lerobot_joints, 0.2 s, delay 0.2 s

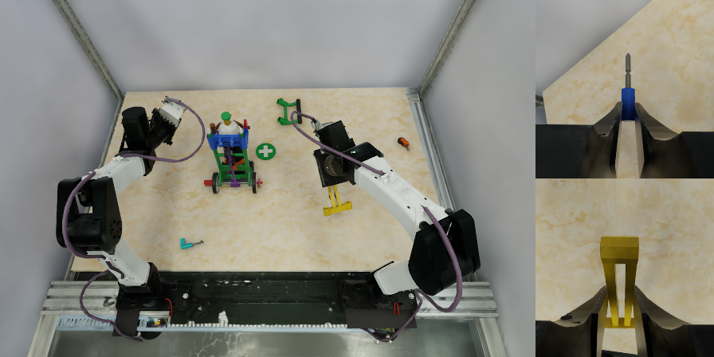R joints 27 81 63 -43 9 7, 301 -188 133, 50 8 -86, 25 -97 6, 24. L joints 1 96 56 21 20 33, 499 281 156, 90 -31 -32, -43 -80 -42, 14. Camera -158 -46 946, 49 4 -87, 1 -100 -4
{"right_j1.pos": 26.9, "right_j2.pos": 80.8, "right_j3.pos": 63.3, "right_j4.pos": -42.9, "right_j5.pos": 9.4, "right_j6.pos": 7.2, "right_grip.pos": 27, "left_j1.pos": 1.4, "left_j2.pos": 96.4, "left_j3.pos": 56.0, "left_j4.pos": 21.1, "left_j5.pos": 19.6, "left_j6.pos": 33.3, "left_grip.pos": 15}

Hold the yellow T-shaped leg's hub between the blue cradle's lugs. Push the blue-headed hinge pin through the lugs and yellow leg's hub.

{"right_j1.pos": 38.9, "right_j2.pos": 80.8, "right_j3.pos": 63.0, "right_j4.pos": -36.7, "right_j5.pos": 20.8, "right_j6.pos": 20.4, "right_grip.pos": 12, "left_j1.pos": 3.4, "left_j2.pos": 92.9, "left_j3.pos": 51.8, "left_j4.pos": 23.2, "left_j5.pos": 30.3, "left_j6.pos": 43.0, "left_grip.pos": 0}
